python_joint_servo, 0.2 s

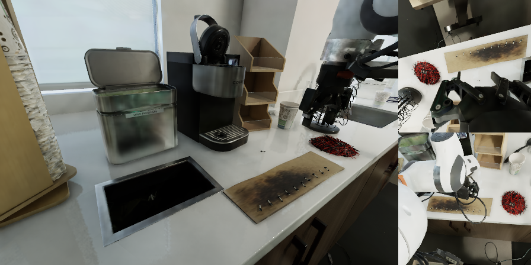R joints 20 -15 -28 -141 -9 129 13, 451 -64 153, 2 0 -100, 27 96 0, 88. Camera 262 484 331, 74 -53 -42, -56 -83 4
arm.servo_j([0.356, -0.254, -0.491, -2.462, -0.152, 2.254, 0.234])
arm.gripper.move(0.088)

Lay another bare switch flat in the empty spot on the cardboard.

arm.servo_j([0.363, -0.233, -0.494, -2.446, -0.140, 2.250, 0.215])
